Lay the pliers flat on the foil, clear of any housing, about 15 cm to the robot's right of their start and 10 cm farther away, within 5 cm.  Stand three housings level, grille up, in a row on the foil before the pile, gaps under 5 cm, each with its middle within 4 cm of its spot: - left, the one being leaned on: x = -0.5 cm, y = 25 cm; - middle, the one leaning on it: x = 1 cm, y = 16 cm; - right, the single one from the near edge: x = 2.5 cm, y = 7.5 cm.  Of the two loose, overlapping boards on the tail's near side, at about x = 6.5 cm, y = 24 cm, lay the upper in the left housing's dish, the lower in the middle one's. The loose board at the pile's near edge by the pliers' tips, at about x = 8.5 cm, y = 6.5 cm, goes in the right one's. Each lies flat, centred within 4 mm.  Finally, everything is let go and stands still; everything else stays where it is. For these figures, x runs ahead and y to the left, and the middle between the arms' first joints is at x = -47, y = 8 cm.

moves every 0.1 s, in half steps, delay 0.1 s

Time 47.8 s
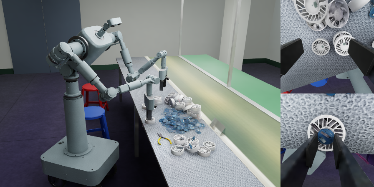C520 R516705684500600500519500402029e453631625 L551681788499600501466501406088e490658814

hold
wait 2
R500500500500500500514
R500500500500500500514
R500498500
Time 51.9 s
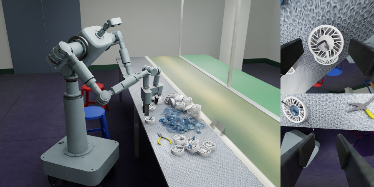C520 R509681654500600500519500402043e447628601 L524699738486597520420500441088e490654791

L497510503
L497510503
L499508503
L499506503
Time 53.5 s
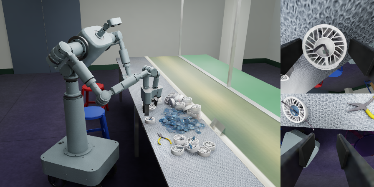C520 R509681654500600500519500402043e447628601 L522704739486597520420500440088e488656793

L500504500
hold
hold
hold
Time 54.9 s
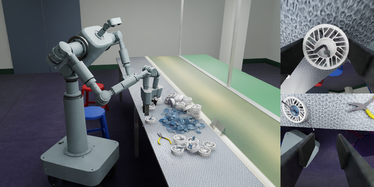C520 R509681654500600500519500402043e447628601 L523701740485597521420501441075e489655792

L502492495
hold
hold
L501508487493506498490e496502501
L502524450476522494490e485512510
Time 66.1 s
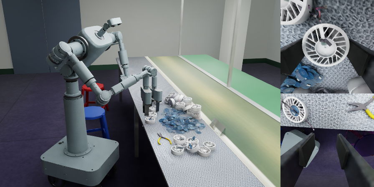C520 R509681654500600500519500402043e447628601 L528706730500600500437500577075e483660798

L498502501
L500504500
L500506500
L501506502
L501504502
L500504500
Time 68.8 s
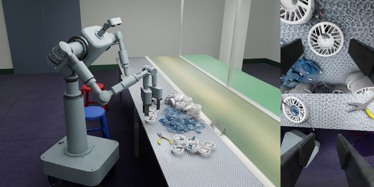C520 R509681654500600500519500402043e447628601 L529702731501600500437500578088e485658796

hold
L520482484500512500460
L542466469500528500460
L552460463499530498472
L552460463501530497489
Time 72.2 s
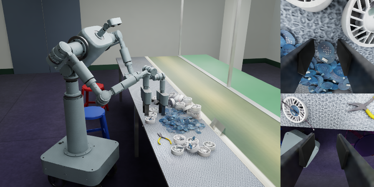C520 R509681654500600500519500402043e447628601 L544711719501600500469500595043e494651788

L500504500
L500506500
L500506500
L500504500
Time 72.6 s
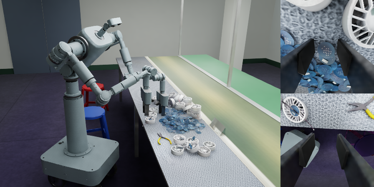C520 R509681654500600500519500402043e447628601 L544711719501600500469500595043e494651788

L500500500
hold
L500500500
L498498501
L498498501
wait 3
L500500500500500500482
L500500500500500500482
L500500500500500500495
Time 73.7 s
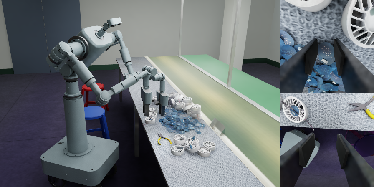C520 R509681654500600500519500402043e447628601 L544711719501600500469500595029e494651788

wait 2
L500500500500500500506
L500486500
L500470500
L497454497
L492444497
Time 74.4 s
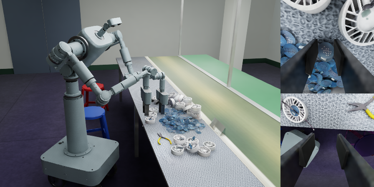C520 R509681654500600500519500402043e447628601 L543707720501600501469499595029e494651788

L496466495
L501492497
hold
hold
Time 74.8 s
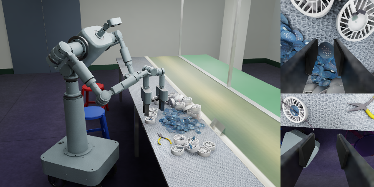C520 R509681654500600500519500402043e447628601 L543701719501600500469500595029e494651788

L481502512e487514511
L438506539e453542535
L405508559e430558552
L418508550e440546546
L463506520e474520521
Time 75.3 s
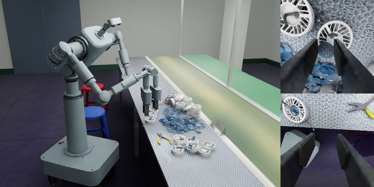C520 R509681654500600500519500402043e447628601 L527702728501600500469500595029e486658794

L491502504
L500500500
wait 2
L500502500
L499504503
L499504503
L500506500
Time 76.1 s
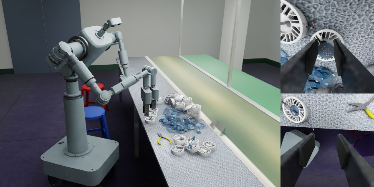C520 R509681654500600500519500402043e447628601 L526703729501600500469500595029e483659796

L500506500
L499504503
L499504503
L500506500
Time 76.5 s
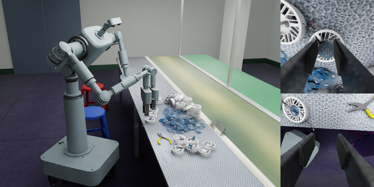C520 R509681654500600500519500402043e447628601 L526703729501600500469500595029e483660796

L500506500
L501504502
Le507498508
Le509498507
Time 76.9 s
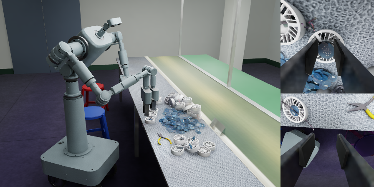C520 R509681654500600500519500402043e447628601 L526704729501600500469500595029e483660797

hold
hold
hold
L500500500500500500514
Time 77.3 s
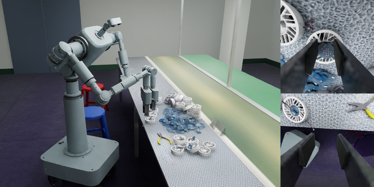C520 R509681654500600500519500402043e447628601 L526704729501600500469500595029e483660798

L500500500500500500514
L500498500
L500496500
L499478498
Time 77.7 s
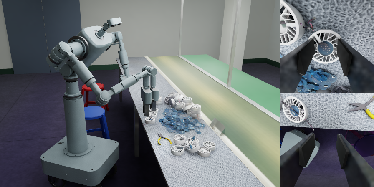C520 R509681654500600500519500402043e447628601 L526704729501600500469500595043e484660798

L500460500
L502474499
L501494497
hold
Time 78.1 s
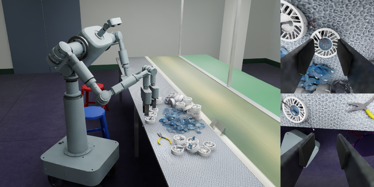C520 R509681654500600500519500402043e447628601 L526699730501600500469500595043e485659796

hold
L513502495500502500500e507494495
L546508480500508500500e527480481
L581510465500512500500e547464467
L594508460500514500500e555454458
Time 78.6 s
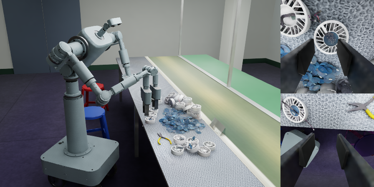C520 R509681654500600500519500402043e447628601 L533701727501600500473500596043e488656794

L585504466500512500500e550454462
L556500479500506500500e533468475
L522498492e513486489
L504498499
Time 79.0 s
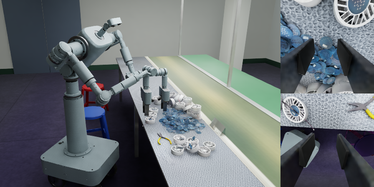C520 R509681654500600500519500402043e447628601 L548702721501600500480500598043e497648787

hold
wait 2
L498512501e497502503
L496536501e492508507
L495540504e490510508
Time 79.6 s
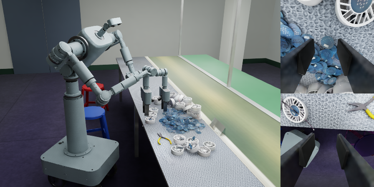C520 R509681654500600500519500402043e447628601 L548705720501600499480501598043e497649787

L495520504e495504504
L498504501
hold
hold
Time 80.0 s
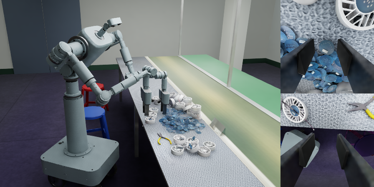C520 R509681654500600500519500402043e447628601 L547708720501600500480500598043e496650788

hold
L500502500
L500504500
L498504501
L498506501
L499506503
L499504503
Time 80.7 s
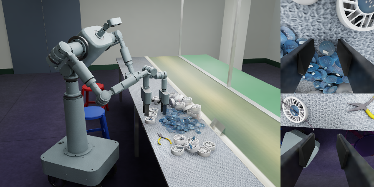C520 R509681654500600500519500402043e447628601 L547709720501600500480501598043e495650788

L500504500
L500506500
L500506500
L500506500
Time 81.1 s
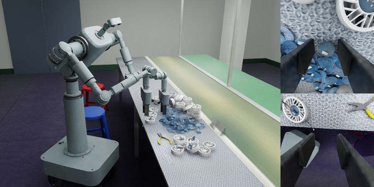C520 R509681654500600500519500402043e447628601 L547709720501600499480501598043e495650789

L500506500
L498506501
L499504503
L501504502
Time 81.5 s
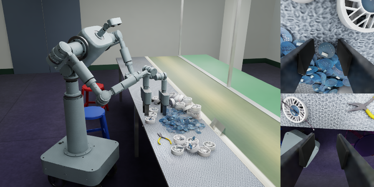C520 R509681654500600500519500402043e447628601 L547710720501600500480501598043e495650789

L500506500
L500506500
L500506500
L500506500
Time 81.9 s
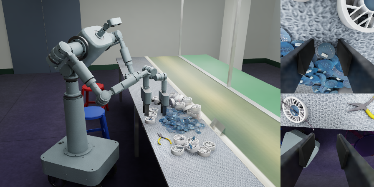C520 R509681654500600500519500402043e447628601 L547711720501600499480501598043e495650789

L500500500
L500500500
L500500500
L498498501
L498498501
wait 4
L500500500500500500482
L500500500500500500482
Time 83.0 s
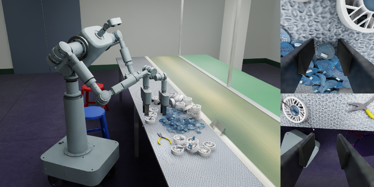C520 R509681654500600500519500402043e447628601 L547711721501600500480500598030e495650789

L500500500500500500495
hold
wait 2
L491498499500500500506
L484498497
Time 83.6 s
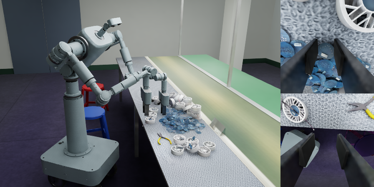C520 R509681654500600500519500402043e447628601 L547711721501600500480500598029e495650789

L490486497
L497472499
L497454499
L493442498
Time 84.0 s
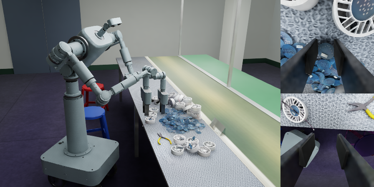C520 R509681654500600500519500402043e447628601 L544706721500600501480499598029e494651789

L496466495
L500492496
hold
hold
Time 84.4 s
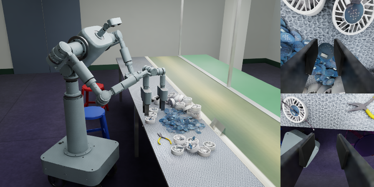C520 R509681654500600500519500402043e447628601 L544701721501600500480500598029e494650787

L475502484e492504495
L414508447e469512480
L368508422e454516468
L389504437e460512474
L452502475e483506489
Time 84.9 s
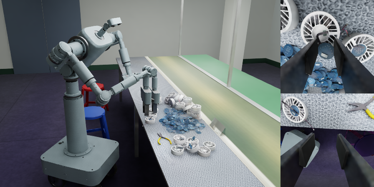C520 R509681654500600500519500402043e447628601 L525702709501600500480500598029e489652784

L490500497
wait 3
L500502500
L500504500
L500504500
L499506498
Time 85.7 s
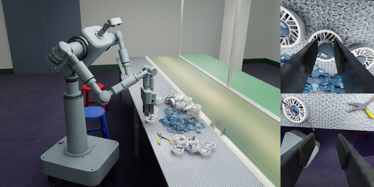C520 R509681654500600500519500402043e447628601 L521702707501600500480501598029e487653782

L499506498
L498504501
L498504501
L499506498
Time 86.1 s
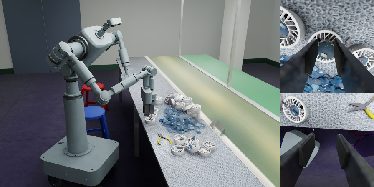C520 R509681654500600500519500402043e447628601 L521703707501600499480501598029e487653782

L499506498e508498505
L500504500e509498507
hold
hold
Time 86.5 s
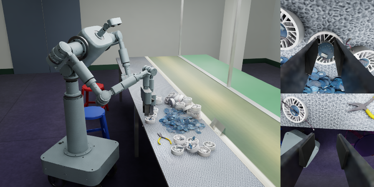C520 R509681654500600500519500402043e447628601 L521704707500600500480500598029e488653783

hold
hold
L500500500500500500514
L500500500500500500514
L500498500
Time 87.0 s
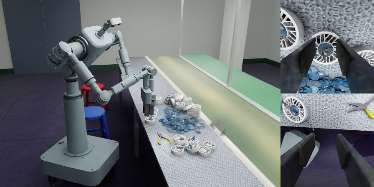C520 R509681654500600500519500402043e447628601 L521704707500600500480500598041e488653783

L500496500
L500478500
L500460500
L502448533
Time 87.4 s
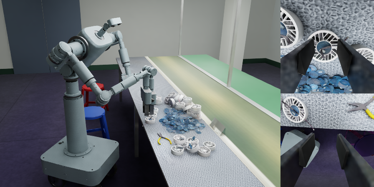C520 R509681654500600500519500402043e447628601 L521702708501600501480499598043e488653784

L505444571
L510444582
L510444582
L509444580
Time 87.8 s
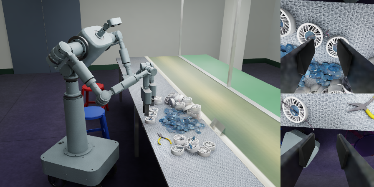C520 R509681654500600500519500402043e447628601 L522687724501600500480500598043e491654791

L507444581
L507444581
L509444580
L506470545e497504510
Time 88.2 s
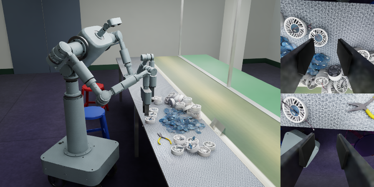C520 R509681654500600500519500402043e447628601 L523675742500600500480500598043e492655797

L504494509e492504495
hold
hold
hold
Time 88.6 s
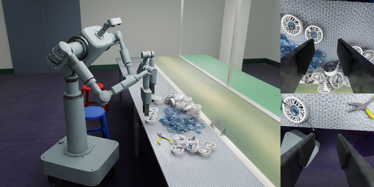C520 R509681654500600500519500402043e447628601 L524674743501600500480500598043e492655798

hold
hold
hold
hold
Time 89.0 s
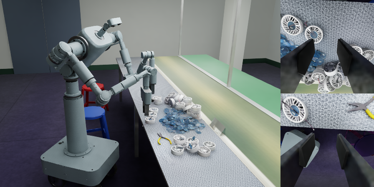C520 R509681654500600500519500402043e447628601 L524674743501600500480500598043e492655798

hold
hold
hold
hold
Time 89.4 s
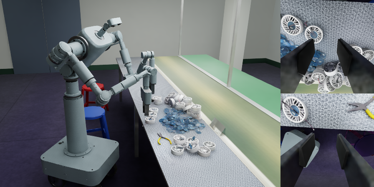C520 R509681654500600500519500402043e447628601 L524674743501600500480500598043e492655798

hold
hold
hold
hold
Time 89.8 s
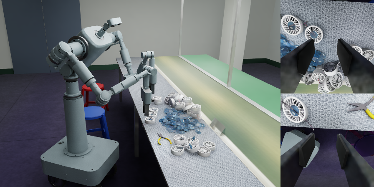C520 R509681654500600500519500402043e447628601 L524674743501600500480500598043e492655798

done
